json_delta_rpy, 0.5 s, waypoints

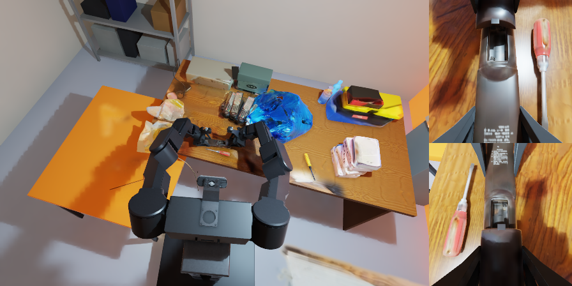R 547 -83 41, 2 62 -78, 100 -4 -1, 43. L 550 45 13, -2 -72 -69, -100 4 -1, 44. Camera -194 -16 1285, 50 2 -86, 8 -100 2

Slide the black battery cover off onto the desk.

{"right": {"position": {"x": 0.2, "y": -2.0, "z": 12.0}, "rotation": {"roll": 1.0, "pitch": -0.8, "yaw": -0.3}, "grip": 0.00}, "left": {"position": {"x": 2.2, "y": 5.4, "z": 0.1}, "rotation": {"roll": 0.5, "pitch": -0.1, "yaw": 0.4}, "grip": 0.00}}
